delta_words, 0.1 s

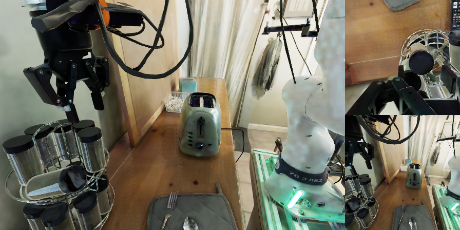R -170 131 299, 1 100 0, -41 1 -91, 56. Camera 416, -1 43 90, 100 2 0

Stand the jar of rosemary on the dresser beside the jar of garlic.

R left 1 down 8 near 2 tipaway 0
